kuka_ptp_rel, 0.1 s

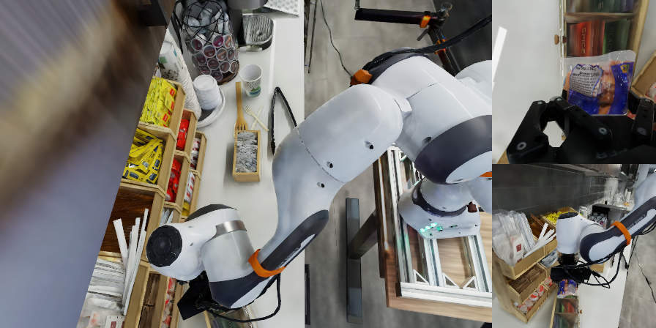R joints 14 29 12 -101 -9 129 90, 595 276 112, -2 0 -100, 87 49 -2, 81. Camera 393 352 932, 17 -44 -88, -98 -14 -12

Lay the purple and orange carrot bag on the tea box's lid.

PTP_REL {A1 -0.02, A2 0.07, A3 0.00, A4 -0.12, A5 -0.05, A6 0.19, A7 0.02}
GRIP(40.9)
